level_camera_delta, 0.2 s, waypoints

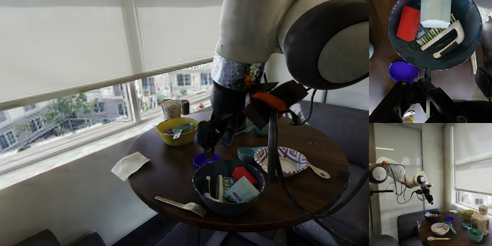R 56 246 434, -16 95 26, -73 6 -68, 62. Camera 412, -3 38 92, 100 8 0

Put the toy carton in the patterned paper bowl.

R558545487497505499499
